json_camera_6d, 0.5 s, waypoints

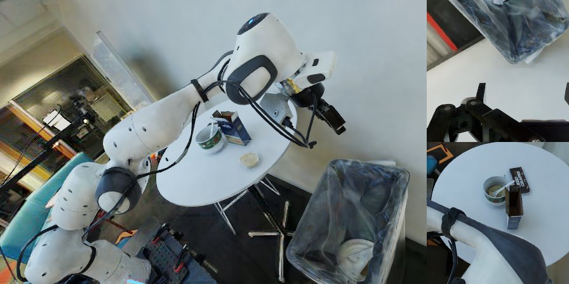R 319 -49 561, 71 56 44, -10 -53 84, 87. Camera 519, -50 -71 -50
{"arm": {"position": [0.319, -0.049, 0.561], "rotation": [-0.701, 0.638, 0.319, -0.102, -0.532, 0.840], "gripper": 0.087}}

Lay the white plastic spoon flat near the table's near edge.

{"arm": {"position": [0.219, -0.141, 0.671], "rotation": [-0.651, 0.751, 0.113, -0.286, -0.380, 0.880], "gripper": 0.087}}
